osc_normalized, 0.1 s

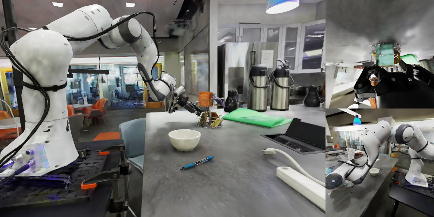R 657 416 73, 72 -37 -59, 47 88 3, 76. Camera 282 -565 276, 14 98 -16, 99 -15 -4

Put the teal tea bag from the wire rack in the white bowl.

[0.000, 0.000, 0.000, 0.000, 0.000, 0.000, -0.67]
